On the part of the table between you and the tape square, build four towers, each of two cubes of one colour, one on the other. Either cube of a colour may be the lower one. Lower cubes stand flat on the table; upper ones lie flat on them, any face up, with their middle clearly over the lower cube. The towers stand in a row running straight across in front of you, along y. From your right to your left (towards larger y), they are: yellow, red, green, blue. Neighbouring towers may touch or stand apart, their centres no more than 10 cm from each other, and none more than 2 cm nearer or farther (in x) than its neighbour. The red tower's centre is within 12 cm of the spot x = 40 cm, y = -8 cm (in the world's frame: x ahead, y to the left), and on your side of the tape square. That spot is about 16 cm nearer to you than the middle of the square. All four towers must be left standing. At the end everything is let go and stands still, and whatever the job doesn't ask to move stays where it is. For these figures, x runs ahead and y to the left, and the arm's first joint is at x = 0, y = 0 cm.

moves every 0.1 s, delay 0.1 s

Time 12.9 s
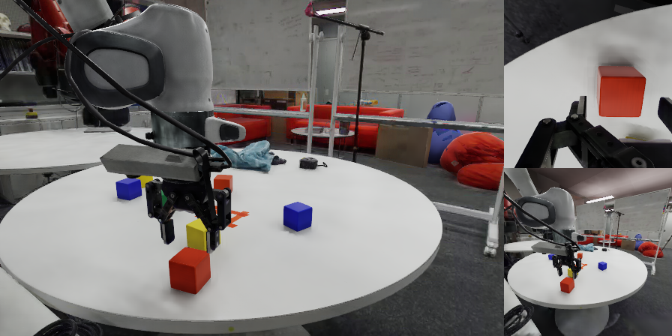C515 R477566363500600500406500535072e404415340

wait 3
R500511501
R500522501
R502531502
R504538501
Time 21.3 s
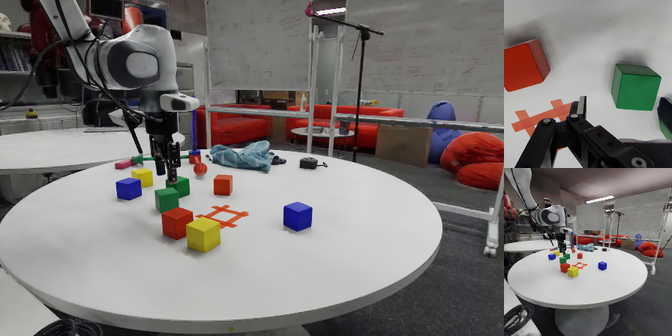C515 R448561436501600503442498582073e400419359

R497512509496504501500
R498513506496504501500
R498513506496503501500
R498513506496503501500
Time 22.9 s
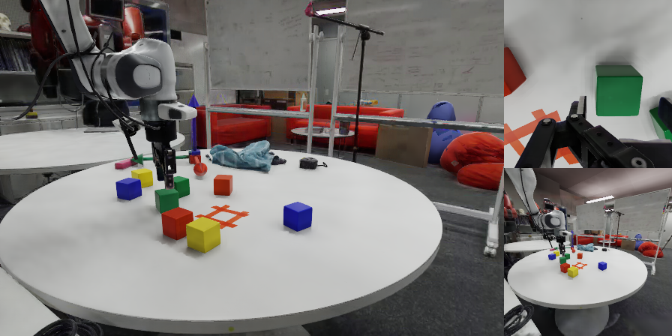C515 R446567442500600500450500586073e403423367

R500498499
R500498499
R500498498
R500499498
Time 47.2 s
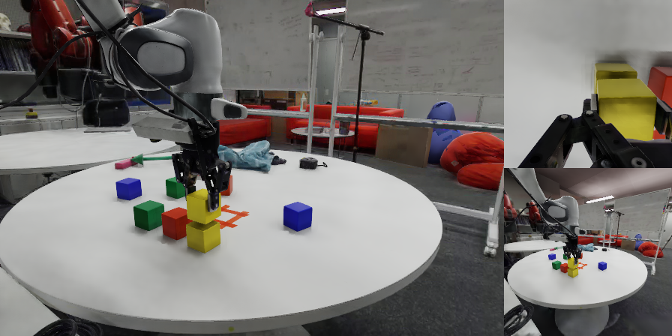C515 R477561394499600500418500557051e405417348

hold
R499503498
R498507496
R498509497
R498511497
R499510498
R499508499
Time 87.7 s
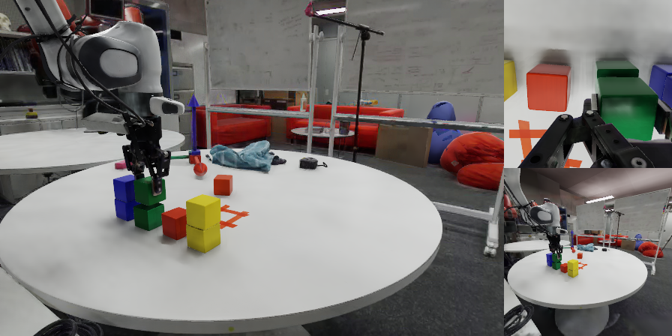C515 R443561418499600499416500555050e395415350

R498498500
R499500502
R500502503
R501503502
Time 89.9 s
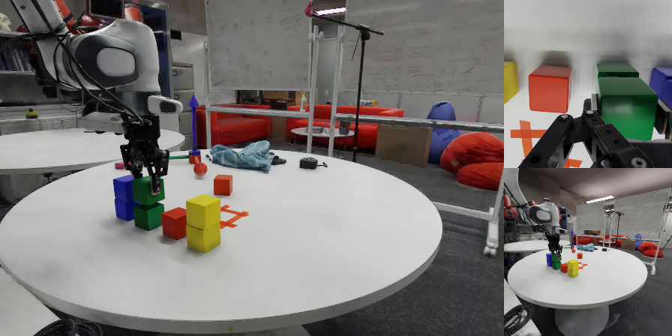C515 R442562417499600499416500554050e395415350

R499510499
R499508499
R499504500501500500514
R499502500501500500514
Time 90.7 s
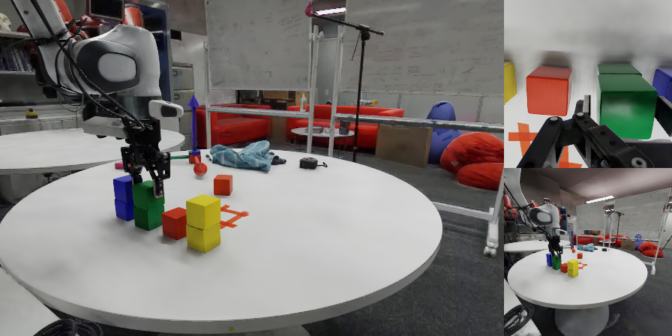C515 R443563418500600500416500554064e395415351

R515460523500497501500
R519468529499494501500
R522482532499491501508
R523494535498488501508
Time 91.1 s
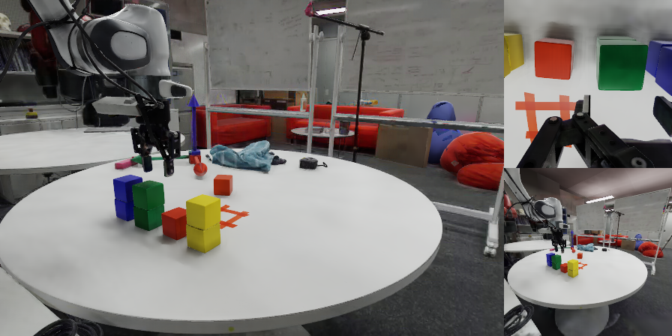C515 R448552425501600502415500553066e395415349

R524505538497487502505
R525512540497487502500
R526515541497487502500
R526516542498487503500
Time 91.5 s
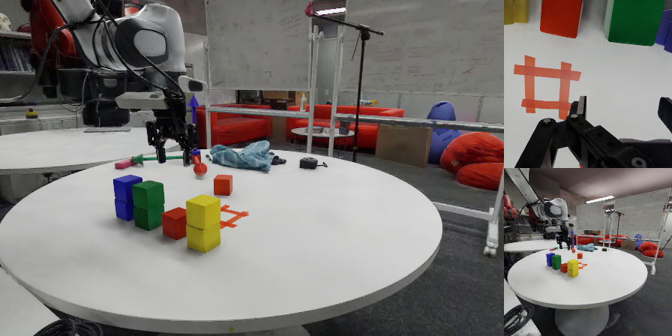C515 R457552437502600501409501542073e400419358

R525515543498487503500
R525514544498488503500
R525513544498488503500
R524513545499488503500
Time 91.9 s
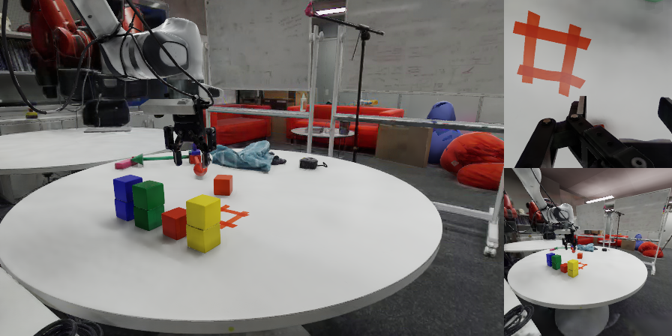C515 R465556448503600500405502532073e406425368

R524513545499487504500
R524513544499487504500
R518509533499491504500
R517509530500492504500
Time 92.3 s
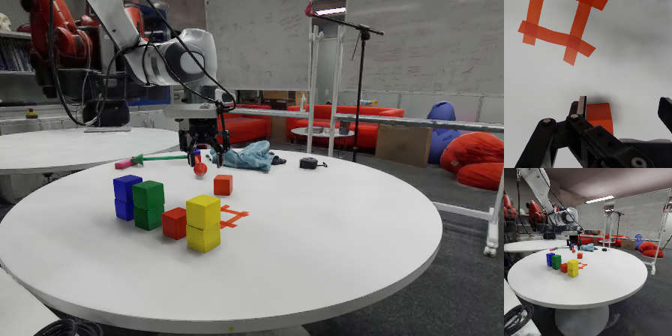C515 R471559458503600500403503523073e411432376

R515509527500492504500
R513507527500492504500
R509505521500493504500
R507506518500494504500
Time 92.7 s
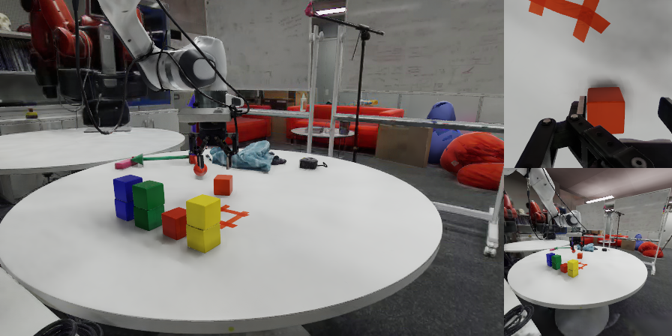C515 R476562466503600500401503517073e415438381

R506506515500494504500
R505506514500495503500
R504505512500495503500
R503504511500496503500
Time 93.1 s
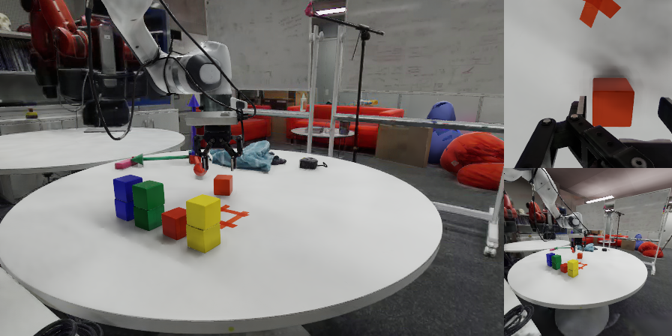C515 R478565470502600500401502513073e417442384

R503503510500495504500
R503503509500495504500
R503502509500496503500
R501501507500497503500
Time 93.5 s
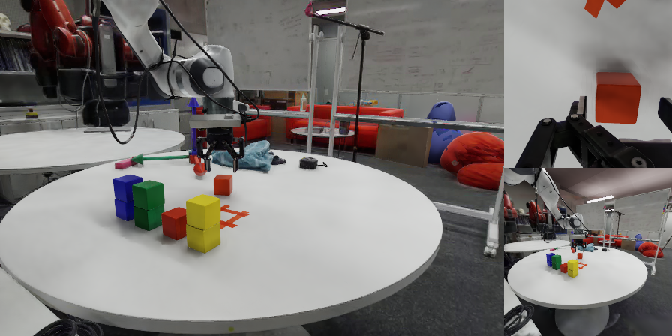C515 R480567472502600500401502511073e418445386

R499499505500497503500
R498498503499497503500
R498497502499497503500
R498497502500498503500
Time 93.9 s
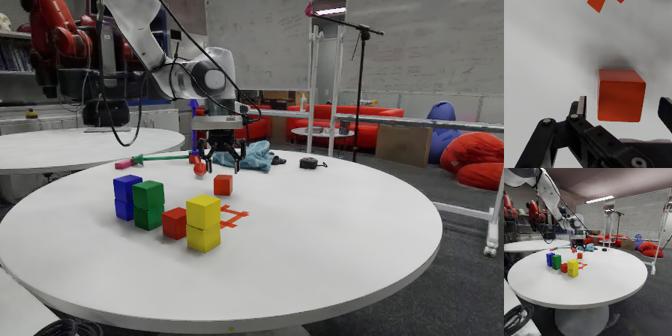C515 R480567473502600500401502510073e419446386

R498497502500498503500
R498497501500498503500
R499498501
hold
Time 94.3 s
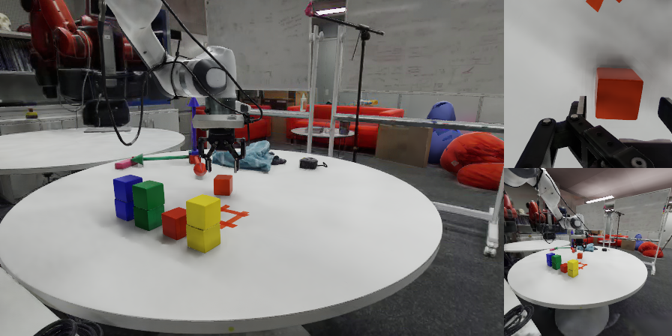C515 R480567473500600499400500509073e419446386

hold
hold
hold
hold
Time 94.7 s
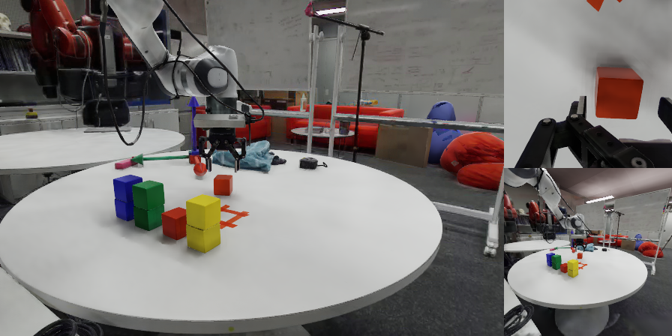C515 R480567473499600499400499508073e420447386

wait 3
R501510502
R502521503
R503530505
R504535507
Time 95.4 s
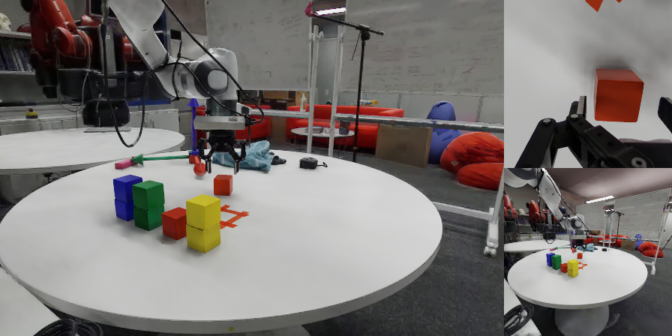C515 R479569473499600499400499508073e421448387

R505529508
R505521508
R505511507502501498460
R504505507502501498460
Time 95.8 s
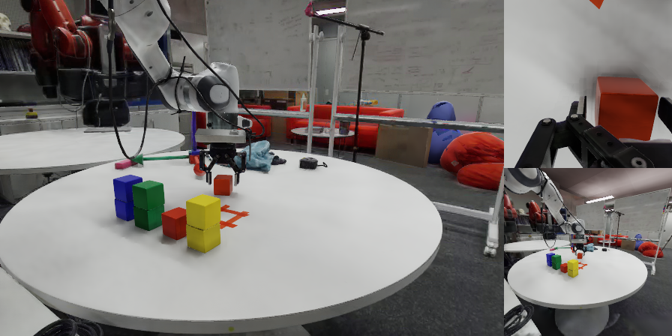C515 R480577473498600497400498508071e422453389

R504501506502501498460
R503500505502501498460
R503501504502501498460
R502501504502501498460
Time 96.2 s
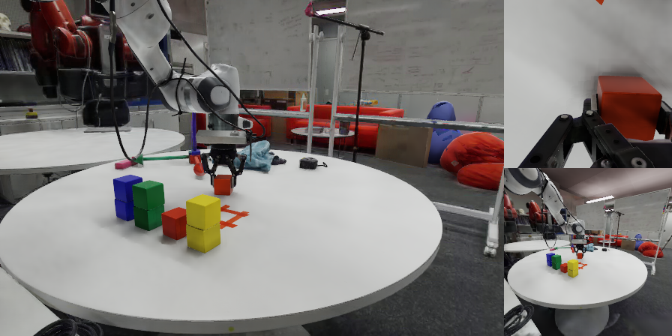C515 R480578474498600498400498508050e423454390

R502501503502501498460
R501501502
R500491497
R499481493
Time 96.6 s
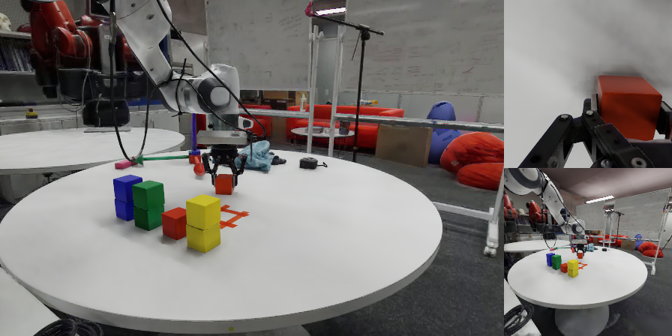C515 R481578475499600500400499508050e423454390

R497472481500503500490
R496463468499504500490
R492462454499507500490
R489464445499510501490
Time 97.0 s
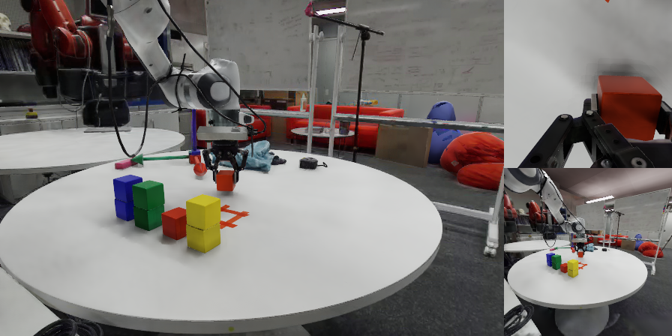C515 R482572472501600500401501510050e421449387

R487472452499509501490
R485477450500509501490
R483481448500510501490
R484486456500508501490
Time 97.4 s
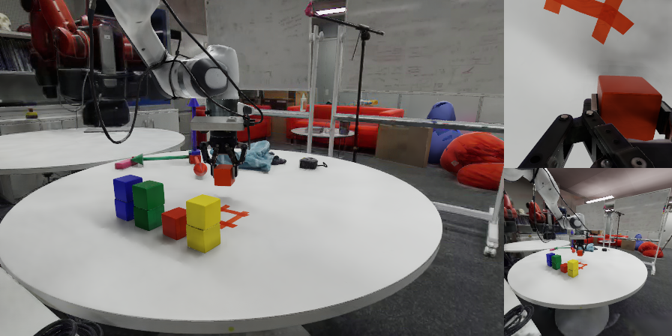C515 R481567461500600499402500518050e418440381

R484485453500509501490
R483484450500511501490
R482484446501512501490
R480483442501513501490
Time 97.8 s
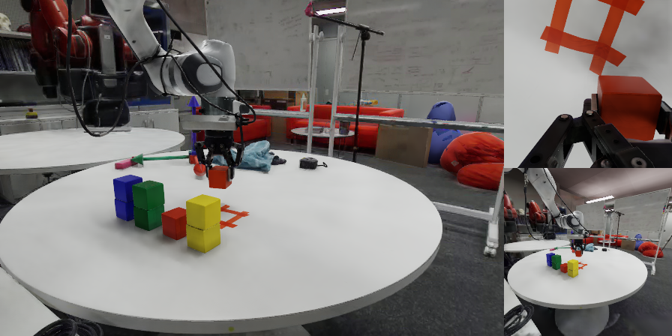C515 R480565452500600499403500525050e416435376

R478482440501513500490
R475482440501513500490
R473482441501513500490
R471482442501513501490
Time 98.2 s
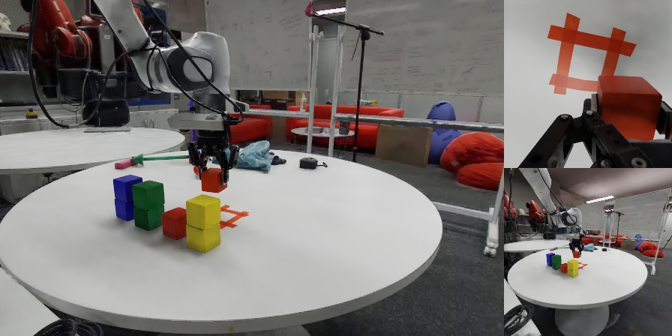C515 R477563438500600499407501537050e412428369

R470483443501513501490
R469484444501513501490
R475486458501509500490
R475488461501509500490
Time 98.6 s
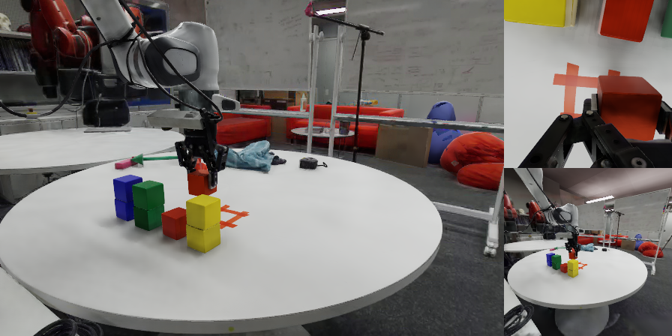C515 R471560423499600499412500548050e406421360

R477490465501508500490
R478492466500508500490
R482493471500506500490
R484496474500505499490
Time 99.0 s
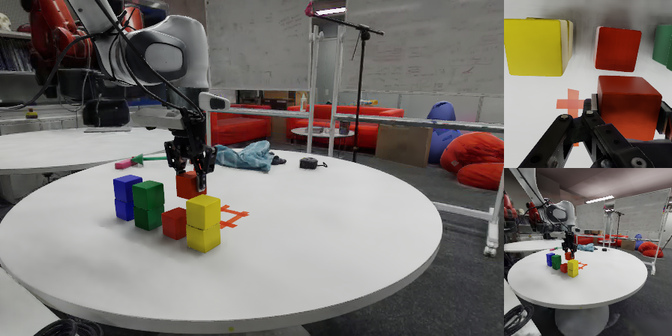C515 R467559416499600499416499554050e403418355

R487498477500504499490
R488500479500504499490
R489500480500504499490
R490500481500504499490
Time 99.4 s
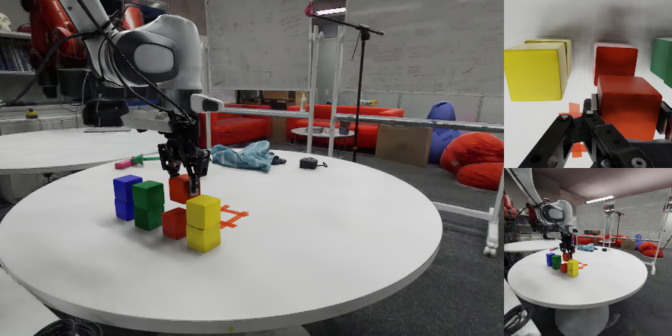C515 R464560412499600500418499557050e402417353

R490499482500503499490
R491499482500503499490
R491498483
R493497485
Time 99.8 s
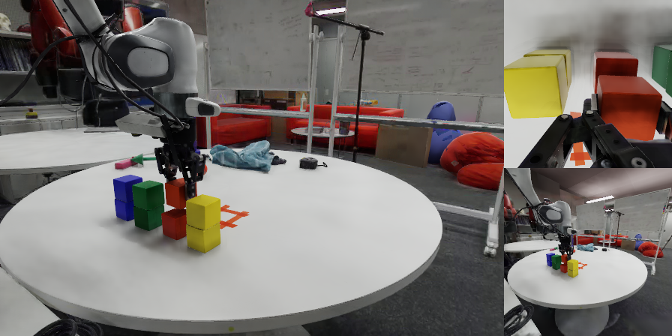C515 R463562410499600500420499560050e401417352

R494495487
R495494489
R495494490
R495494490
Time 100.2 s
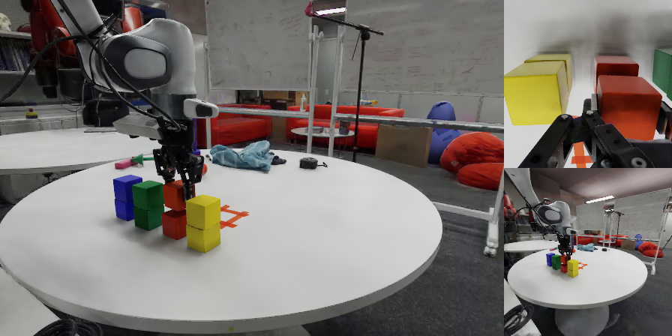C515 R462562409499600500420499560050e401417351

R495495490
R496495491
R497496494
R498497497
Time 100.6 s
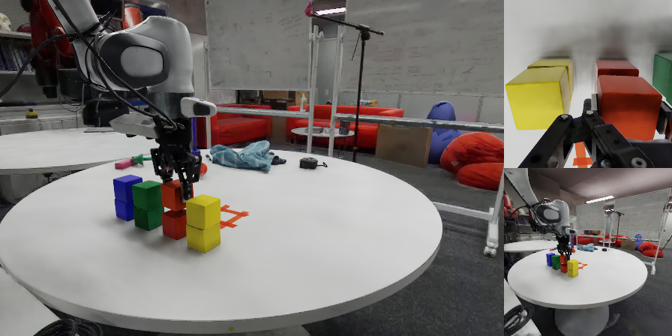C515 R461561407500600500420500560050e400416350

hold
hold
R501502501
R501502501
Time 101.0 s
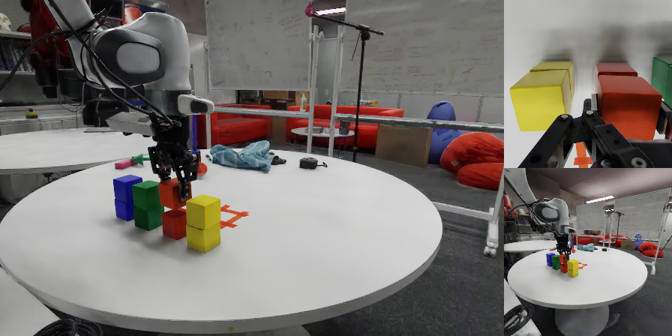C515 R461560406500600500420500560050e399416349

R501502501
R501502501
R501502501
R501502501
R501502501
R501502501
R501508502
R502513504
R502516504
R502517504
R502513505
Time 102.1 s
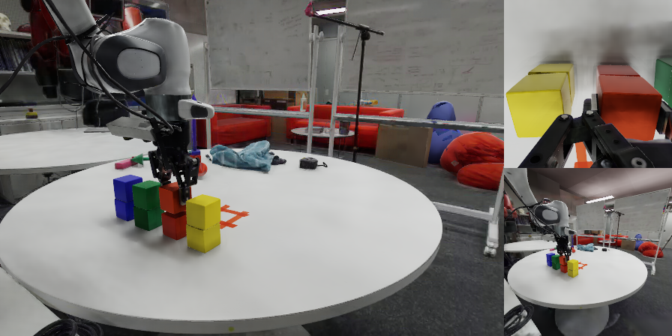C515 R461563406500600499420500560050e400416350

R502509505
R502504506501501501514
R501503505501501501514
R501495505501501501514
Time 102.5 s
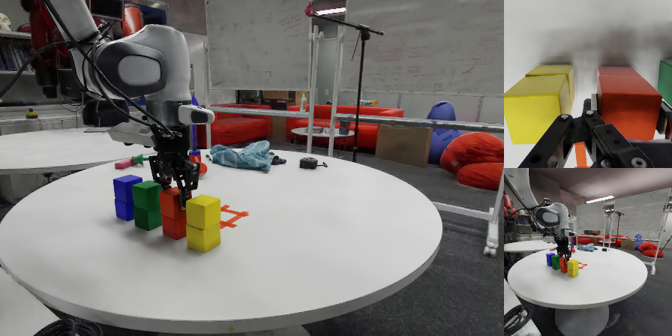C515 R461565406500600499420501560054e401417352

R501486505501501501508
R501470505
R500456504
R498444501500501502520
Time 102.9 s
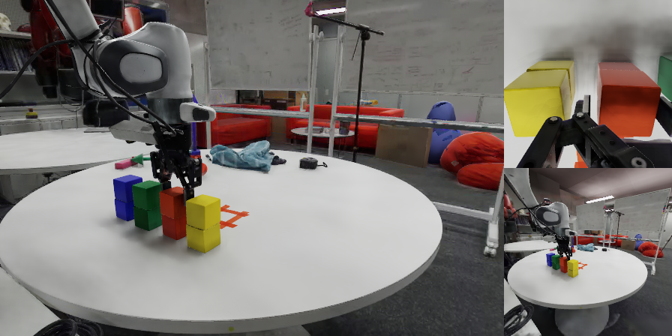C515 R462563407501600500420501560064e400416350

R497436499500500501520
R496450497499500501517
R495467495499500501508
R494484495
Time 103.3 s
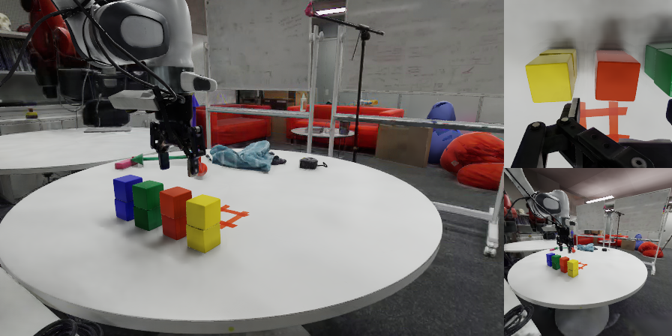C515 R463547409501600501420501560085e394413342

R495494495
R495498495
R495498495
R496497497
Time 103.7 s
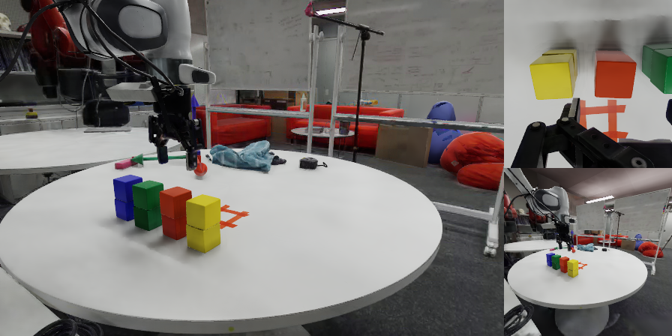C515 R462546408501600500420500560085e393413340

R498497498
R499496499
R500496500
R500497500
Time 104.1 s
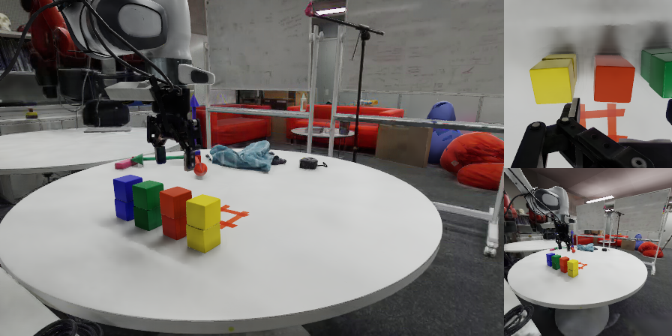C515 R461546407500600499420500560085e393413340

hold
hold
hold
hold
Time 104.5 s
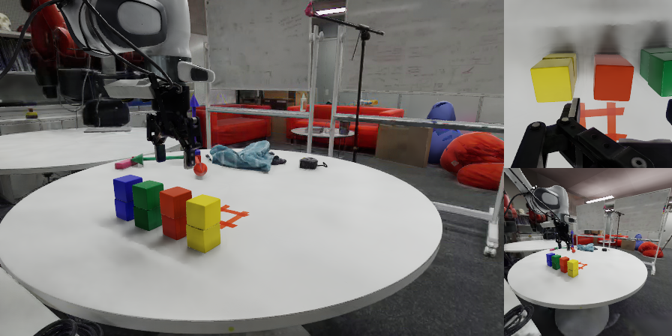C515 R461545407500600499420500560085e392413339

hold
hold
hold
hold
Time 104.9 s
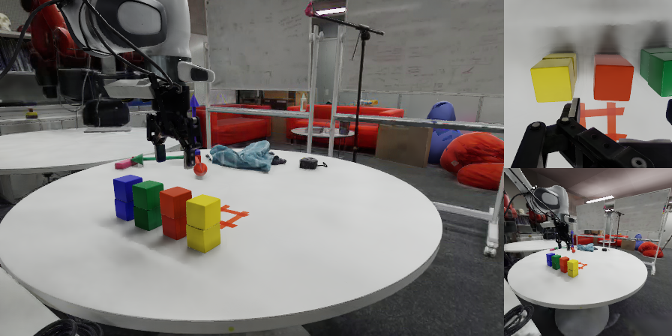C515 R461545407500600499420500560085e392413339

hold
hold
hold
hold
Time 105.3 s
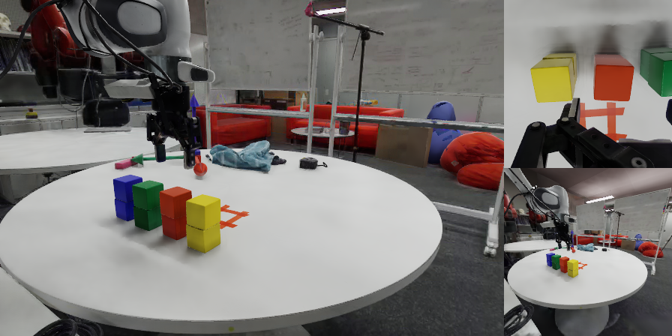C515 R461545407500600499420500560085e392413339

hold
hold
hold
hold
